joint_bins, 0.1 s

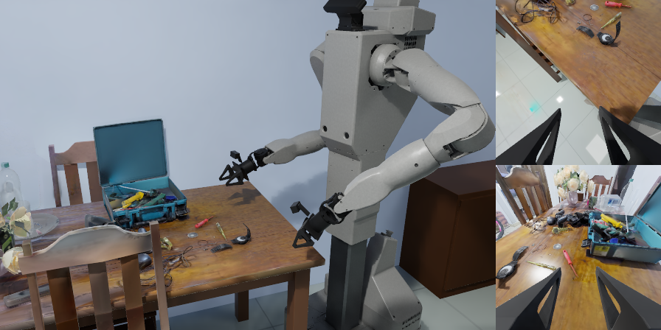R joints 30 -7 -10 111 -8 -13 5, 451 -337 159, 94 -4 -35, -3 -100 4, 56. L joints 65 63 -112 -101 59 11 7, 491 203 127, 34 -55 -77, -85 -53 0, 59. Torso joints -92. Base. Head 0 42. Camera 1395 1211 894, -53 -77 -34, -82 57 0

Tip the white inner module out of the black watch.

128 128 128 128 128 128 128 157 128 128 128 128 128 128 128 170 128 132 129 129 128 128
